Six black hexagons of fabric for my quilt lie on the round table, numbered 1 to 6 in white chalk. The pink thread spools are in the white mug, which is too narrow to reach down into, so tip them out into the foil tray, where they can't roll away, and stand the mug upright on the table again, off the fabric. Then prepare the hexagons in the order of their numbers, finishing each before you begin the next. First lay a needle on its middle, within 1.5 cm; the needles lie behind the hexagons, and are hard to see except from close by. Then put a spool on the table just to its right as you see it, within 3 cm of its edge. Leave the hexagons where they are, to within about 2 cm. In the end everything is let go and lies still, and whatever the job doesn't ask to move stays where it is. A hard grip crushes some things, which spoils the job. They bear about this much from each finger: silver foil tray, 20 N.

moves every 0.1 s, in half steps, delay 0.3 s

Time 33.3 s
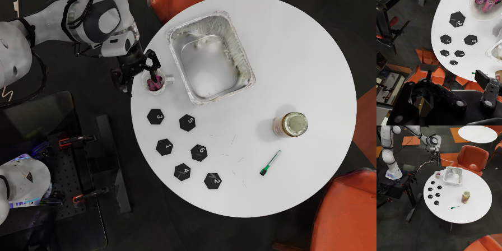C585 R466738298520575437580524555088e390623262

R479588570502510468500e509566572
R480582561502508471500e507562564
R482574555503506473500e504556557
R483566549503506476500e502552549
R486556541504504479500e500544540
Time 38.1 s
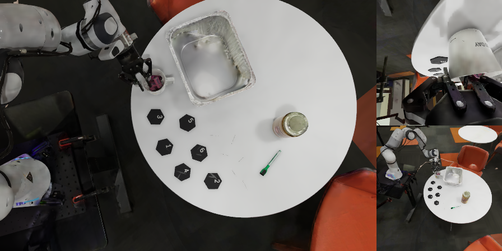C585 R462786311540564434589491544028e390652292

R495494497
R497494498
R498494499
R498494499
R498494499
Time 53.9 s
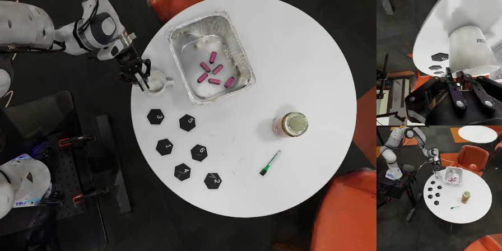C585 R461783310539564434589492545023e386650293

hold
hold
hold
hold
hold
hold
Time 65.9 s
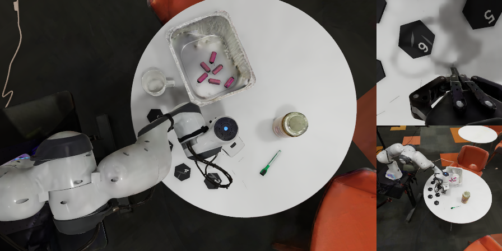C585 R529802266500600501505499600001e439666233

R389448477499464502500
R388460478499462497500
R396468481500462496500
R394468480502462497500
R395466478502460497500
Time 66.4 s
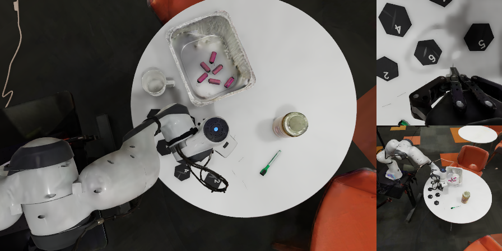C585 R517793264497600500489500599001e434653229

R402464478503462495500
R402464478502462494500
R401464477502462494500
R407464479502464494500
R409478480502464494500
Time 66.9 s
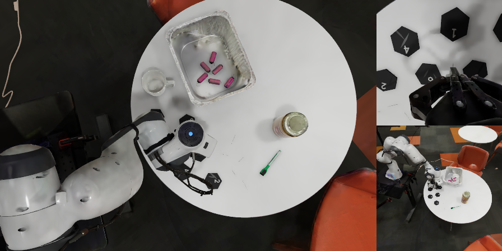C585 R498793260497600499465499594001e428643225

R416488480502466494500
R426496482502470494500
R451492483502480494500
R476498485502488494500
R496500488502492494500
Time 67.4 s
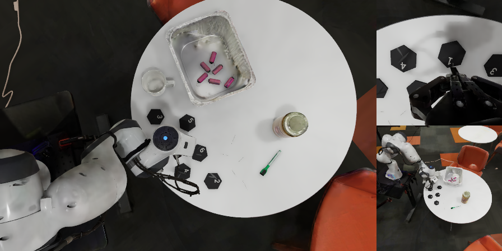C585 R482794258497600499447499585001e424638223

R505504492502496494500
R508510495502496494500
R507514500502496494500
R511512502502498494500
R512512503502498494500
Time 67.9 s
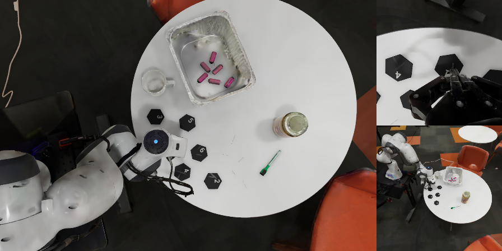C585 R477797256496600499442498582001e424638222

R517510504500498493500
R519512503500500493500
R521506504500500493500
R521502504500502493500
R521496504501502491500
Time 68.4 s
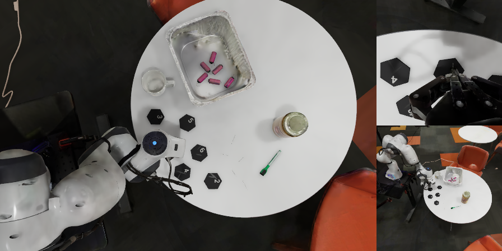C585 R475801256496600499441498581001e426640223

R521494504501502491500
R519492503500502493500
R519492503502504494500
R515492502500502496500
R511492502
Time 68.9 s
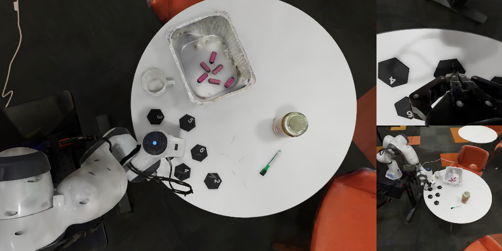C585 R476802256496600499440498580001e427641224

R504494500
R500494500
R498496499
R499496497
R499496497
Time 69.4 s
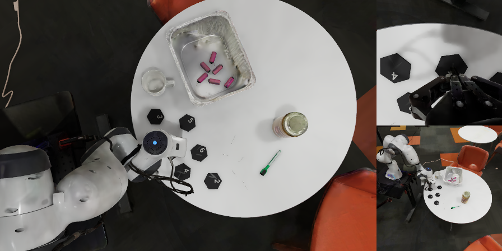C585 R478802256499600500441499581001e427641225

R498496499
R498496499
R498496499
R498496499
R496498500
R496498500
R496500500
R496500500
R496500500
R496500500
R496498500
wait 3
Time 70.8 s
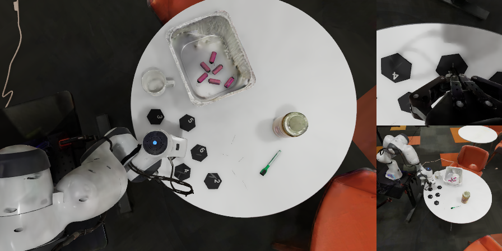C585 R478802256499600500441499581001e427641225

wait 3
R500500500500500500516
R500500500500500500516
R500500500500500500514
hold
hold
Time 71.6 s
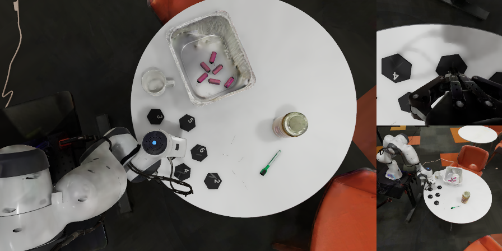C585 R478801256499600500441500581007e426641225

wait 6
R500482500
R500462500
R507424512501500498517
R514394519501498498516
R535384546502498497514
R550386567502496494505
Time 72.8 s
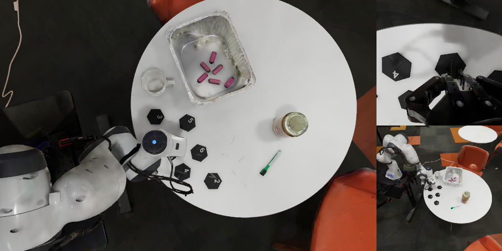C585 R478799257499600500441499581018e425639225

R554410575502496494500
R556432576503496495500
R559450571505496496500
R550470551
R554476553504498498500
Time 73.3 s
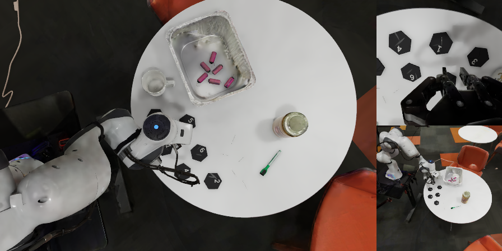C585 R485778270502600502440500580034e416630225

R558478561504498498500
R565476572505498496500
R558484565
R560494569504498498500
R565500572506500499500
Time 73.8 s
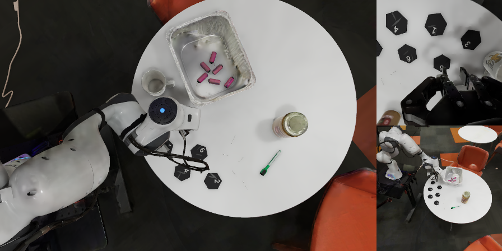C585 R492770280505600504438500578034e416629228

R573502582507500497500
R565508570506502499500
R565514572506502499500
R569518575507504497500
R575520583507504497500
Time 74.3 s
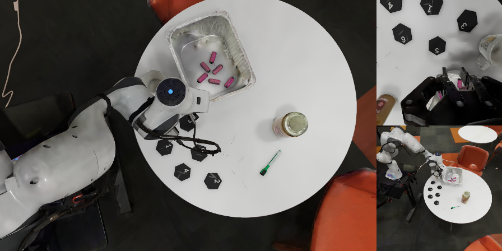C585 R499766291508600505435501576033e418632231

R566522568504504498500
R570526568504504498500
R574530571503504495500
R580532575503504495500
R571534560500506496500
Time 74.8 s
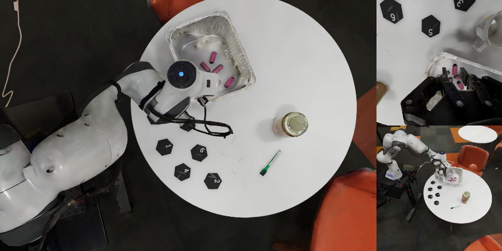C585 R507764304509599509433499575033e423638235

R572548558500506496500
R575562557502506494500
R579572562502504494500
R570568550499506494500
R564576541499506494500
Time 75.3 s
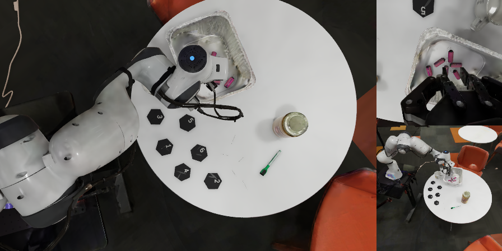C585 R514765317510599513432498573033e428646241

R559576530499506494500
R553574524499506494500
R550570518496506495500
R545562515496506495500
R541554510496506495500
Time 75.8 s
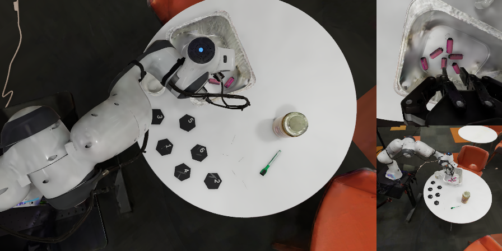C585 R521774327512598515431497573033e433658247

R537550505496506495500
R533548500496506495500
R532548499496506495500
R530548498496504495500
R530550498496504495500
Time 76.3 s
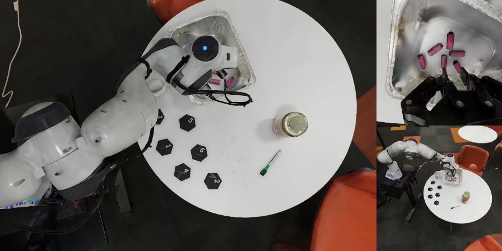C585 R524779331512598516432497573033e435664250

R528546497496504495500
R528540494496504495500
R526536493494504494500
R524532492494504494500
R523532491494504494500
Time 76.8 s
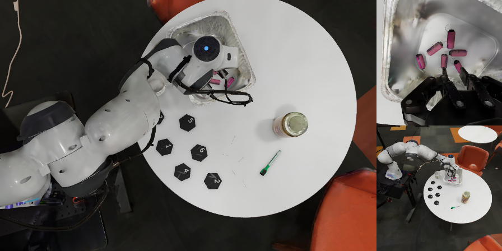C585 R525781332512598516432496573033e436667251

R523532491495504497500
R520528491497506498500
R515520495
R508510498
hold
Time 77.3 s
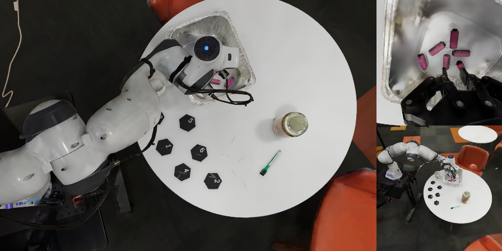C585 R527784331514598515432499573033e436669252

R499494502
R498494499
R497496498
R495498497
R495498497
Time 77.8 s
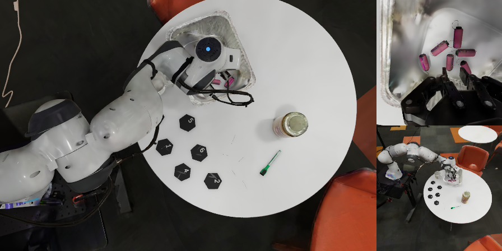C585 R529786331515598514433499575033e437673253

R495498497
R495498497
R495498497
R495498497
R495498497
R495498497
R495498497
R497496498
R497496498
R499496497
R499496497
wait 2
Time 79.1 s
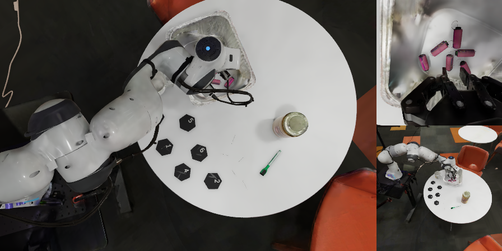C585 R528786331514598514433500574033e436672253

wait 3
R501506503
R502512504500502500500
R503518507
R505524508501504498500
R506528509
R508528510501504498500
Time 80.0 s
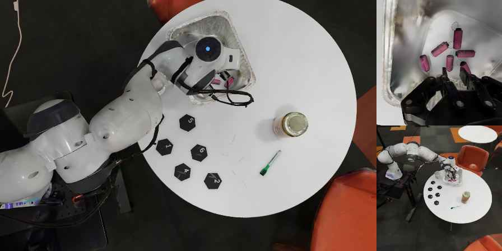C585 R528786330514598513433500575033e436672252

R510530514
R514532516502504497500
R517534518502506497500
R520534520502506497500
R524534522503504495500
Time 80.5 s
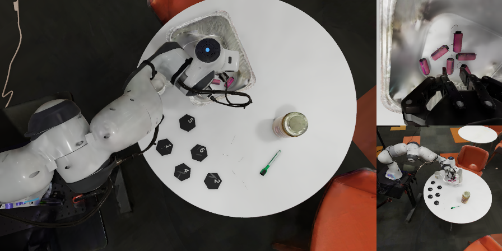C585 R527788329513598512435499576033e437673253

R524532522503504495500
R524532522503502495500
R527534522503502495500
R527534522503502495500
R525536521503502495500
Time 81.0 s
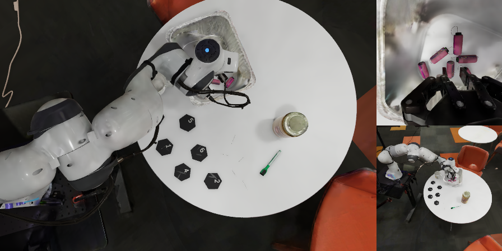C585 R527791330513598512436499577033e437675253

R525534521503502495500
R524534522503500495500
R525534521503500495500
R523536520
R523532520
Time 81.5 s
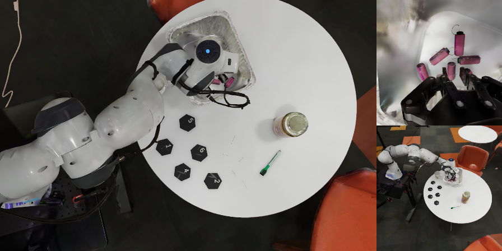C585 R528795330513598512437499578033e437678254

R523534520
R523534520
R523532517
R521528516
R519524515
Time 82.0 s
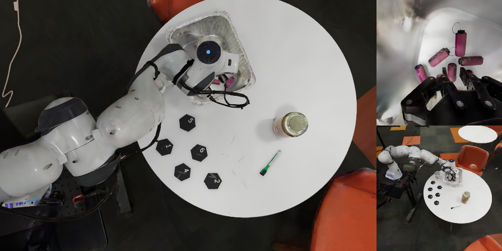C585 R528798331513598512437499578033e437681255

R519520515
R519518515
R517516514
R517516514
R519514512
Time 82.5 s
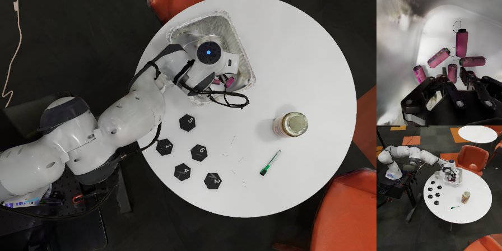C585 R529799331513598512438499578033e437684256

R521506508
R520496506
R500500500500500500500
R500500500
hold
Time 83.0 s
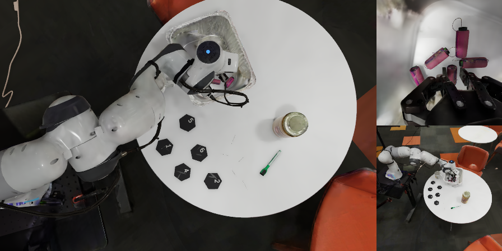C585 R530802333514598512437499578033e437687258

hold
R497500498500500500467
R497500498500500500467
R497500498499500502470
R497502493499500502479
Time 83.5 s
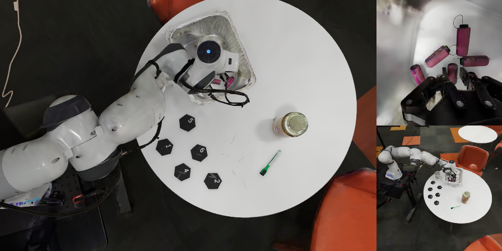C585 R530802333515598513437500578032e437688258

R497502493499500502481
R497502493499500502481
R497502493499500502481
R497502493
R497502493
R497502493
R497502493
R497502493
R497502493
R497502493
R497502493
R497502493
R497502493
R497502493
R497502493
R495482490
R491464487
R482428477
R472390466499502502490
R456362443500506500490
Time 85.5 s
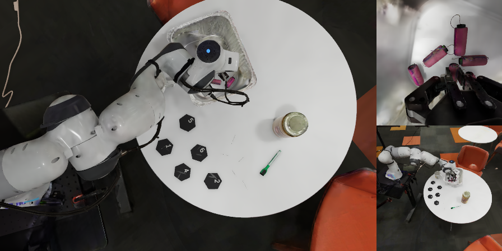C585 R530802334515598513437500578019e437685257

R440348424500510500490
R438382437502510501490
R424390426502512501490
R414392419503514502490
R405392404504518500490
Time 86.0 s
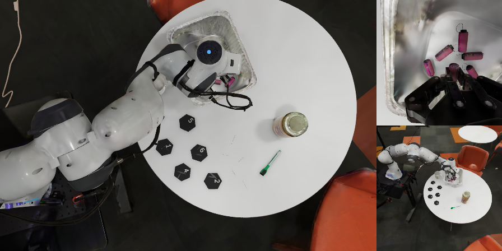C585 R529785325516598511439501579019e436670251

R420412425504514500490
R415410417504516498490
R416424423504514498490
R415434422504516498490
R417440421504516498490
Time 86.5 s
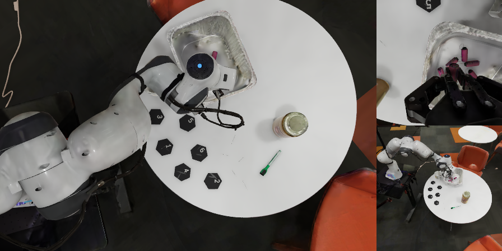C585 R521772309515598509445500583019e430650241

R431450444504512498490
R431458444503512495490
R432464443503512495490
R429468433503514495490
R439470447503512495490
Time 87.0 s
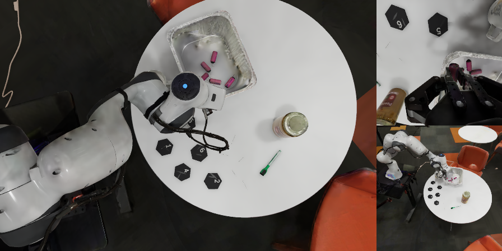C585 R512766294515599508451500587019e422637234

R441472443503512495490
R439476440503514495490
R436482433504514493490
R445480448504512493490
R445488446502512494490
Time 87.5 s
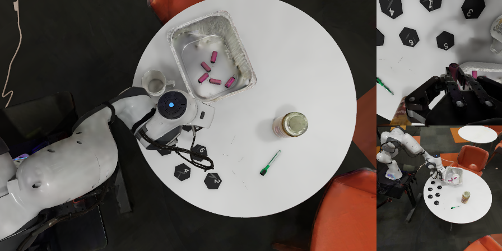C585 R505766282515599507456500590019e417631230

R444496443502514494490
R442502435502514494490
R451498450503512492490
R453506451503510492490
R453512451501510491490
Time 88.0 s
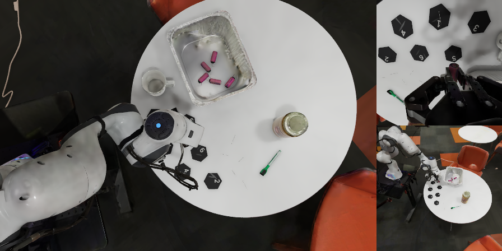C585 R498769270515599507462500592019e413627226

R452522445500510493490
R458514461502508494490
R460518465502508494490
R461526468504508493490
R457536463504510493490
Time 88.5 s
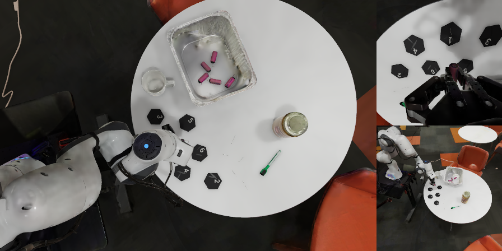C585 R491775256516599505468500595019e412626224

R464530479504508493490
R468542487505506496490
R473550494505506496490
R475556498505504496490
R478550505505504496490
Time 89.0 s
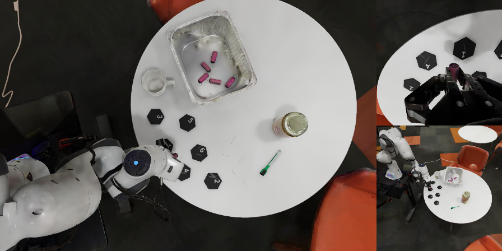C585 R485782245517598503473502596019e414628224

R485546516507502497490
R494540525508502495490
R501534529508500495490
R503528528508500495490
R505524529508500495490
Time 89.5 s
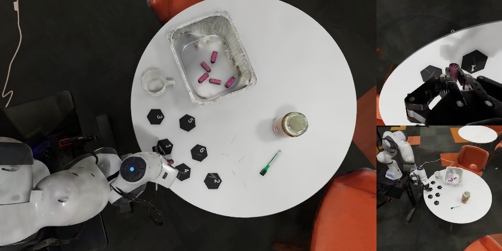C585 R480793240517598502475502597019e420634228

R505518529508500495490
R503514528507500497490
R502514530507500497490
R502514530507502497490
R502510530508502495490
